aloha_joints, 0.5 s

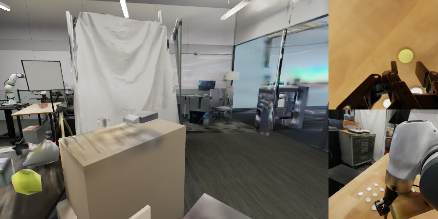R joints 30 27 -6 -125 5 151 48, 507 223 65, -2 0 -100, 47 88 0, 30. Camera 2899 -3476 615, 7 98 -20, 100 -7 0
[0.524, 0.467, -0.110, -2.189, 0.087, 2.642, 0.840, 0.36]

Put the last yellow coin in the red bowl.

[0.500, 0.600, -0.072, -2.150, 0.061, 2.752, 0.718, 0.55]
